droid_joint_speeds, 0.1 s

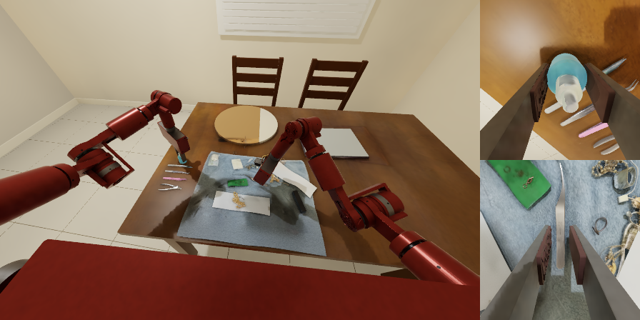R joints 157 -105 -112 -48 25 102 -33, 523 -41 36, 11 23 -97, 91 -42 0, 17. L joints -149 -85 138 -50 -41 95 10, 615 333 33, 0 0 -100, -65 -76 -1, 33. Torso joints 588. Base. Head 6 49. Camera 112 5 616, 66 6 -75, 9 -100 0

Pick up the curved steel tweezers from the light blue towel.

[-0.03, 0.01, -0.02, 0.03, 0.00, -0.06, -0.09, 0.81, 0.00, 0.00, 0.00, 0.00, 0.00, 0.00, 0.00, 1.00, 0.000, 0.000, 0.000, 0.00, 0.00, 0.00]
